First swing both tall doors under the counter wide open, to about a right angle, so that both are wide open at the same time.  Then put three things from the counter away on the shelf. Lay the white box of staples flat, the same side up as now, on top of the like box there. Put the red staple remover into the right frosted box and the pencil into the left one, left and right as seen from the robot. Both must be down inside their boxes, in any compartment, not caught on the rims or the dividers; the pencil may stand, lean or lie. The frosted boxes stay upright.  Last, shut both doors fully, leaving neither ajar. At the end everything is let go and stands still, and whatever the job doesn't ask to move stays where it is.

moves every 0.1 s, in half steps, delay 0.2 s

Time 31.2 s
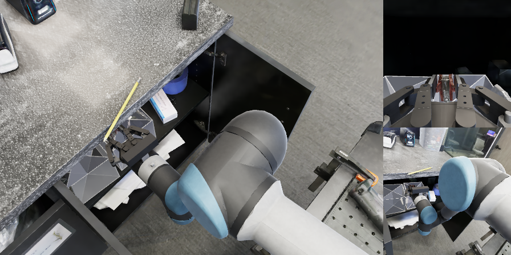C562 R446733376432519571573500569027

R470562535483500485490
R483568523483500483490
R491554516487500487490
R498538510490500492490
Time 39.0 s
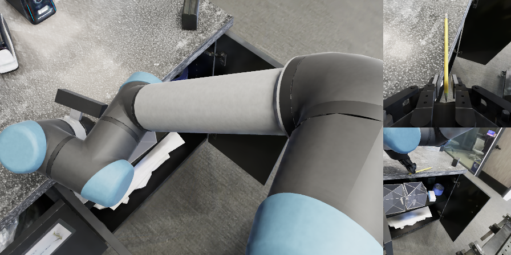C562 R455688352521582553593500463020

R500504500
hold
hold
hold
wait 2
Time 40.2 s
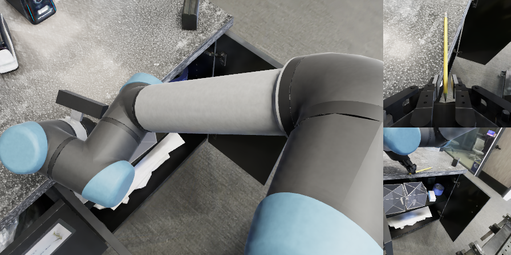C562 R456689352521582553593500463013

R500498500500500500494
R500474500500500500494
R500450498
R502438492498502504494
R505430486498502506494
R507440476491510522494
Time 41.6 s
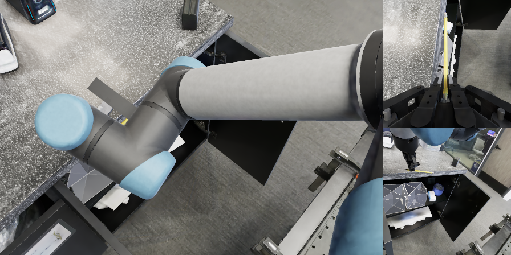C562 R459680343496593536578526443007

R497538472451532604494
R491542476451532606494
R487548477451530606494
R483552477457530600494
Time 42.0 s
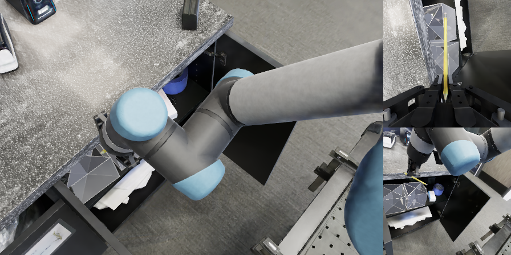C562 R459685339462590522553541426007

R481556477463530596494
R471564475469534597494
R463574470473538601494
R457578470477540597494
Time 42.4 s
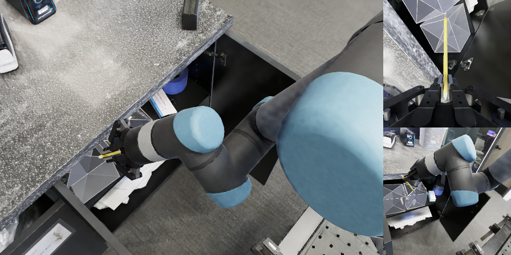C562 R456691337429569515524543413007

R456578468479540593494
R463566470482532577494
R471554473487526563494
R481536479490516544494
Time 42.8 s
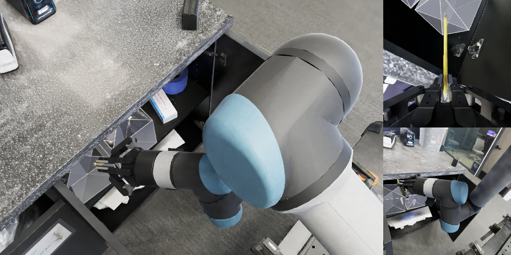C562 R450700335411539523492537408007

R489522485495510528494
R494512490497506514494
R498506494498502508494
R498504494
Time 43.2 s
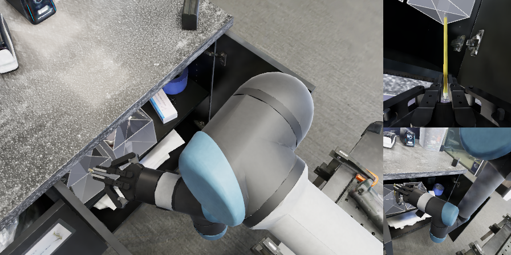C562 R448705332407521530477530407007

R500502496
R500500496
hold
hold
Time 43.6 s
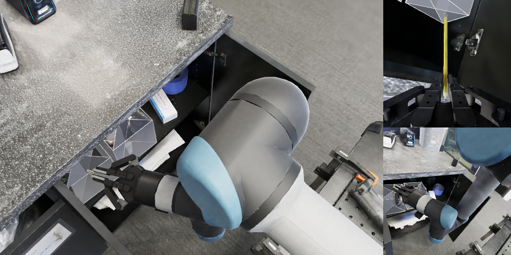C562 R448706332407518531475529407007

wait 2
R489516513
R479534525
R466552540500500498494
R457566552498500496494
R449582564492502492494
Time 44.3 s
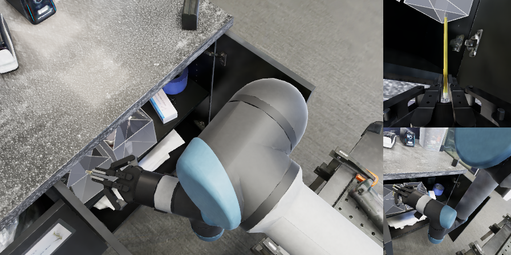C562 R446707332406518530476528407007

R444592571487502487494
R440602575479502481494
R440608575473500475494
R447612569469500472494
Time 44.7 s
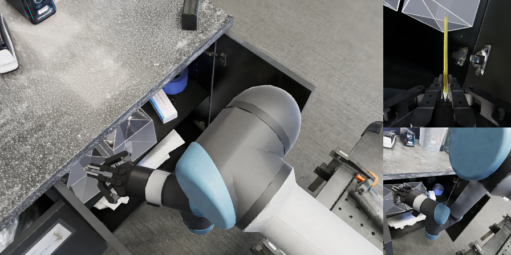C562 R441716339407522530477527407007

R451614564467500470494
R461606552471500475494
R470598543475502477494
R478584531479502481494
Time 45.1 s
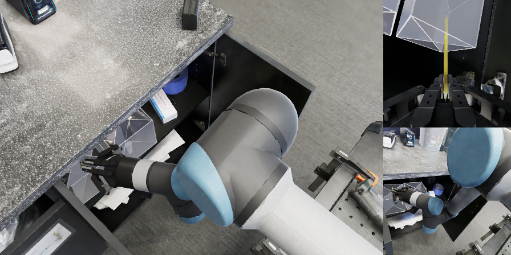C562 R434729347410535526479518404007

R485574525483502485494
R491552518489502489494
R495534514492500494494
R500520510
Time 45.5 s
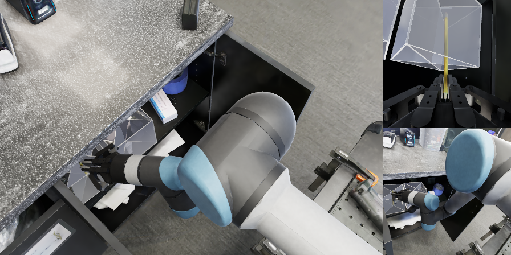C562 R430740350413545522480511403007

R502510508
R502506506
R502504506
R502502506
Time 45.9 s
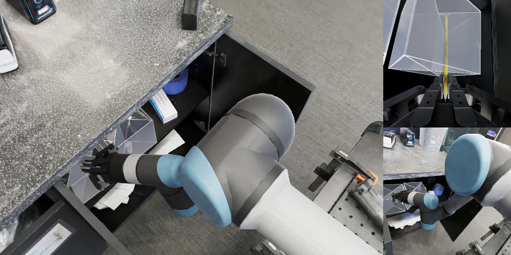C562 R430743351414547521481508402007

R502502504
hold
hold
hold
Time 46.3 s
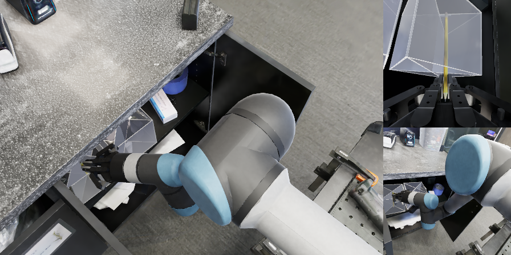C562 R430743352414547521480508402007

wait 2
R498498500500500500516
R498498500500500500516
R498498500500500500516
R500498500500500500516
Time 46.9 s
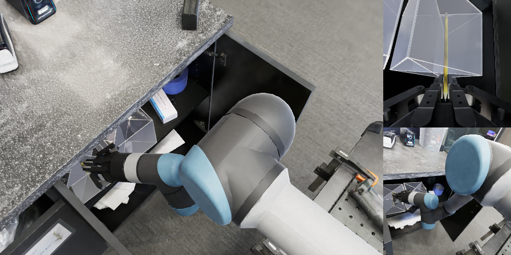C562 R430743352414547521480508402007

R520488495500500500507
R543478490
R569458481500504498500
R587442474498506498500
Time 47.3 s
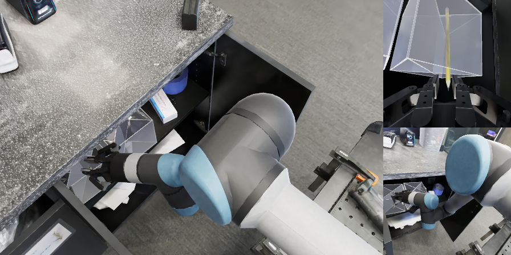C562 R431743352414547521480508402022

R602412455490516490500
R611390439485526483500
R614366421477536475500
R613348407473542469500
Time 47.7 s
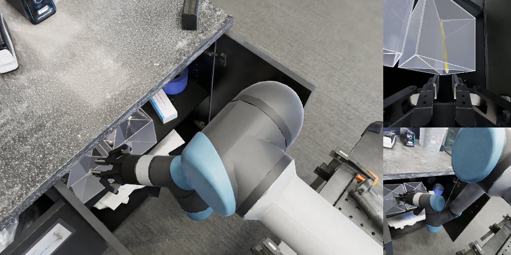C562 R440738348416549523478507403022

R597334395468552462500
R582324386464558456500
R560318379460564452500
R542312374458568450500
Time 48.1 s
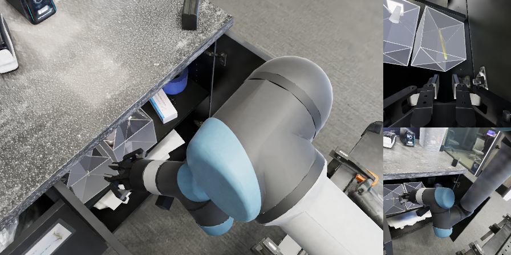C562 R453721338428562530462500407022

R515330361460568450500
R491348347462566452500
R460394332468556458500
R433434321474548465500
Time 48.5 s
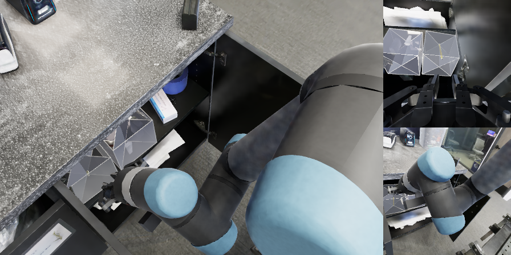C562 R457700324452581534438495422022

R420474326477540471500
R414502334481534475500
R430544370487524483500
R449580403490516490500
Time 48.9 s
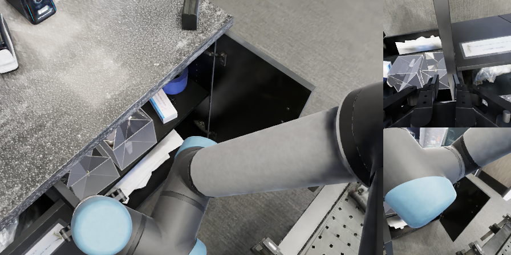C562 R451692304473591531422498437022

R475594447496510494500
R495598480
R516572509
R531546528
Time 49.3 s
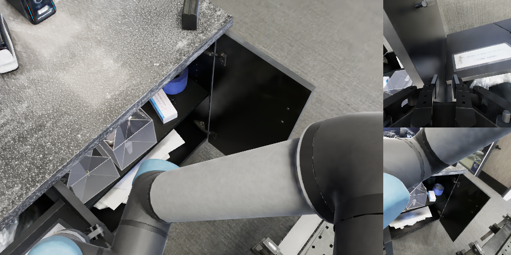C562 R444699291480594528417499444022

R538524536
R542512538502500502500
R542506538
R540500538504500504500
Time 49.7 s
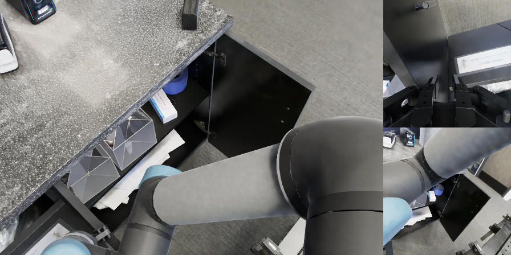C562 R446706293481594529417500445022

R546498546506500504500
R549496554508500506500
R553496569510500506500
R556496579510500506500
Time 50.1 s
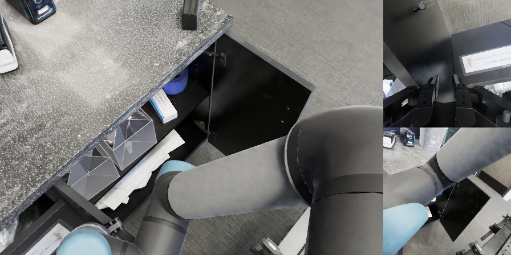C562 R451706298480593530417500445022

R554498589512498507500
R551498595512498509500
R545500600514496509500
R539502604514494509500
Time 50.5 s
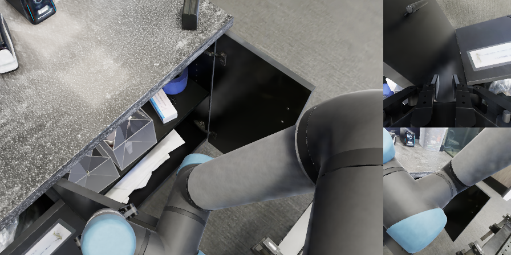C562 R457707306477591533417500444022

R529508608514492509500
R523512609514492509500
R513516611513490511500
R507518610515488511500
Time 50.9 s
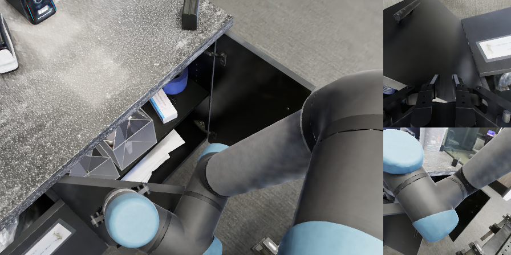C562 R462706318473588538418500442022

R499518602513488511500
R494518592513488511500
R490514580512490509500
R489512568510492508500
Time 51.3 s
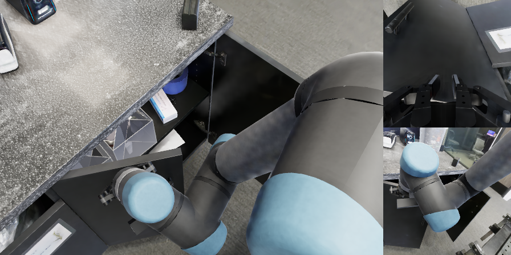C562 R462708331467585542421499438022

R485510559510492506500
R483510555508494506500
R481510551508494506500
R479508551508494506500
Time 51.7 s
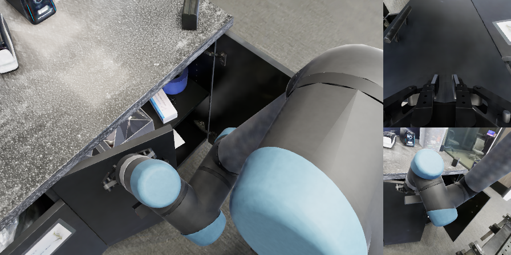C562 R461710340462582544424500435022

R478508549508494506500
R476508549508494508500
R474506547508494508500
R474506547508494508500
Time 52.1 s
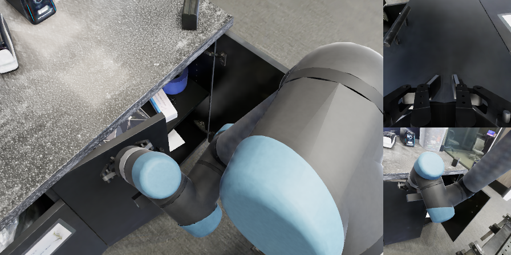C562 R458711345459579545425500433022

R480504537506496506500
R487504525
R493502516
R498502508
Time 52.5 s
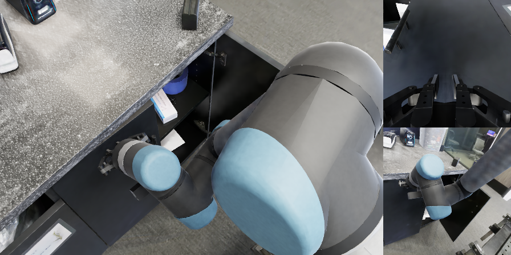C562 R455711350456577547427500432022

R498502504
R500500502
hold
hold
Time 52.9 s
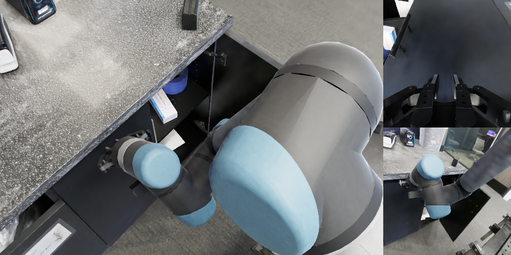C562 R455712352455576547427499431022

hold
R524492507500494494500
R545486516502488490500
R586470536503478482500
R618458554505470474500
R644446579498460468500
R659438598492452464500
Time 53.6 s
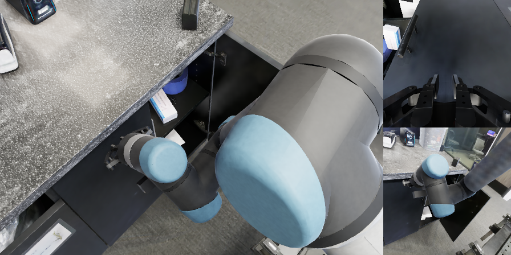C562 R460711354456577546431503428022

R667434612484448461500
R670430620480446461500
R672430625478446461500
R674428627478444463500
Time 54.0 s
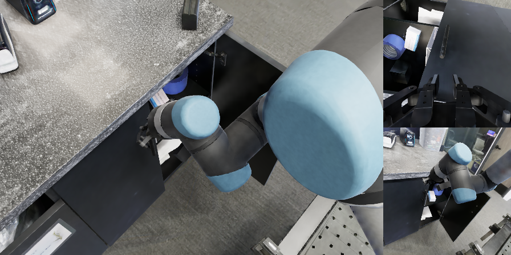C562 R478704365460585536446510416022

R674428627476444463500
R674428629476444463500
R674426631476446463500
R674424631478446461500
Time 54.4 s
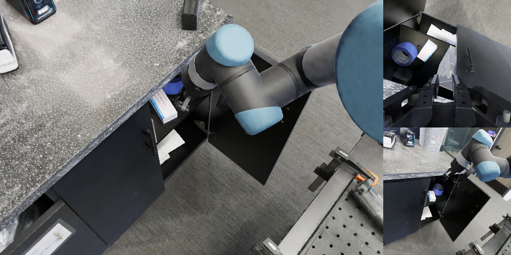C562 R498697381469593519468509406022

R676432633478446463500
R678440633480446463500
R678464635485458469500
R680486635491468478500
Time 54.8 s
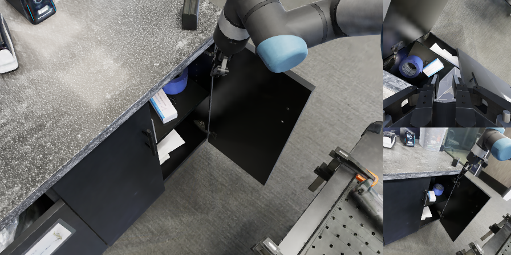C562 R519689397482598504492503400022

R678512633497478484500
R676532631501484488500
R651560611502488490500
R626582592502492492500
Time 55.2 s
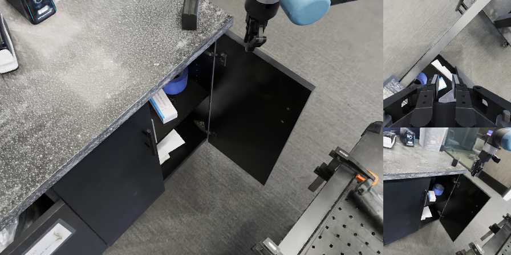C562 R540687414492600498507498400022

R583604560502494494500
R550618534
R514598503
R489572477
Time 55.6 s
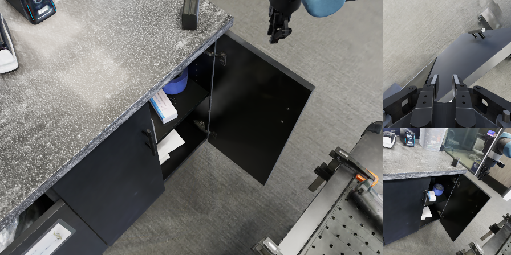C562 R556696425496600499511499401022

R476544465
R470524456500502500500
R468512456
R468506456500504502500
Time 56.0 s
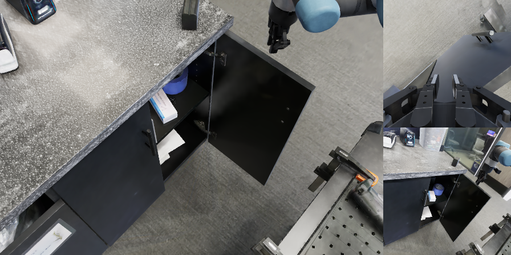C562 R556705425496600499511500401022

R468500456
R466496456500506504500
R454496450500508504500
R445494443500510506500
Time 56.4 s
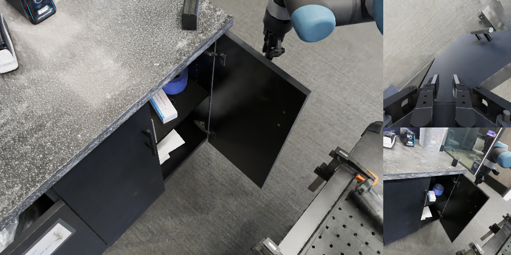C562 R553707420496600499510500400022

R433496441500514508500
R425496438500516510500
R417498442499518512500
R413498446499520514500
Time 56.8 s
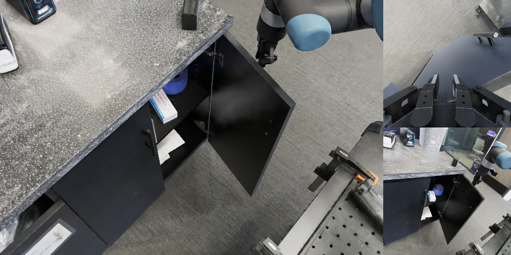C562 R547707414493600499506500400022

R408502453501524520500
R406504459501530524500
R407506467503532528500
R411508474503532530500
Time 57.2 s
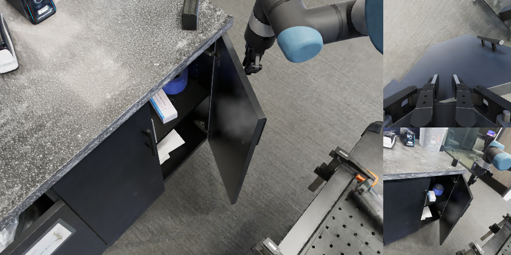C562 R537707408487599500497500400022

R411512482504534534500
R409514486506538536500
R416514490506534534500
R426514494506532532500
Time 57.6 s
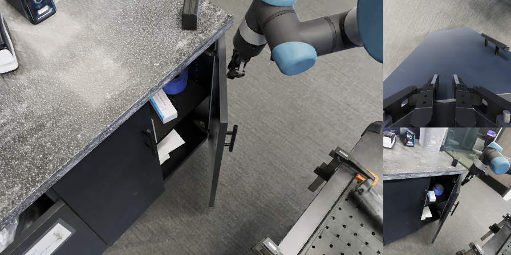C562 R527708406475597505483500401022

R436512497507526528500
R446512497507524526500
R450510500507522524500
R454510502507520522500
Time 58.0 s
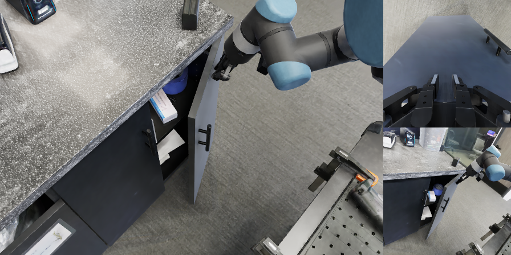C562 R518709406463592512469500405022

R454510502507518522500
R456510504509518524500
R456510504509518524500
R458508506511518525500
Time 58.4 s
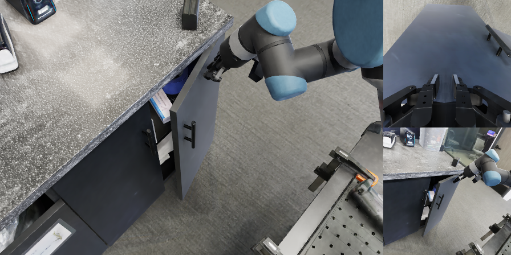C562 R513710407456588519461500408022

R458508506511518525500
R460508506511518525500
R468506502507512518500
R478504501505508512500
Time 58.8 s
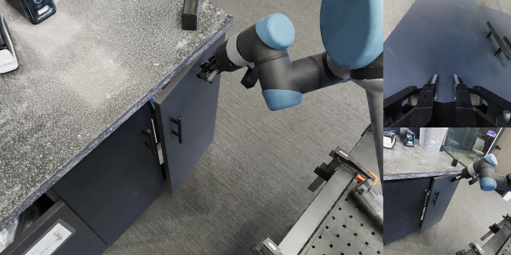C562 R508711409449582527454500411022

R486502499504504508500
R492500498
R494500498
R494500498
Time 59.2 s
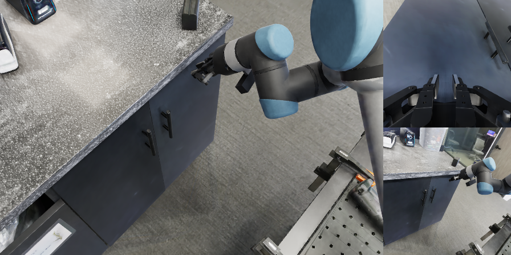C562 R505712409445578531450500413022

R496502496
R498502496
hold
hold
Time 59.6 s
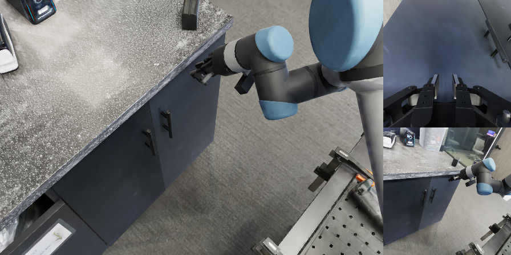C562 R505712409445577532450500414022

hold
R503496478496508496540
R504492456496518494540
R506480422492530492540
